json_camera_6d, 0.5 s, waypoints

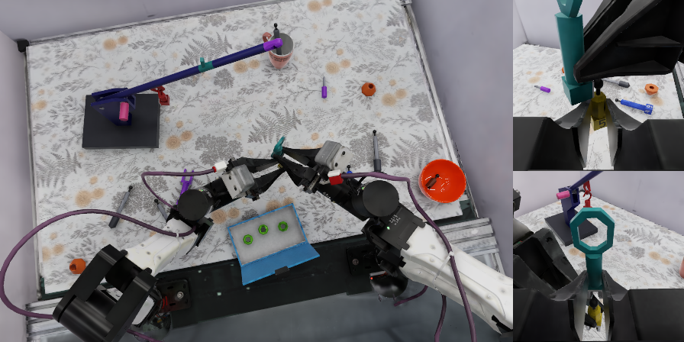R 49 -35 655, -82 -56 7, 57 -81 15, 14. L 54 -14 707, 88 -46 -11, 43 88 -19, 15. Camera 883, 0 -18 -98
{"right": {"position": [0.049, -0.035, 0.655], "rotation": [0.025, -0.159, -0.987, 0.567, -0.811, 0.145], "gripper": 0.014}, "left": {"position": [0.054, -0.014, 0.707], "rotation": [-0.181, -0.123, -0.976, 0.432, 0.881, -0.191], "gripper": 0.015}}

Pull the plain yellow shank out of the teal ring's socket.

{"right": {"position": [0.048, -0.034, 0.654], "rotation": [0.025, -0.159, -0.987, 0.561, -0.815, 0.146], "gripper": 0.000}, "left": {"position": [0.058, -0.010, 0.712], "rotation": [-0.172, -0.113, -0.979, 0.440, 0.880, -0.179], "gripper": 0.000}}
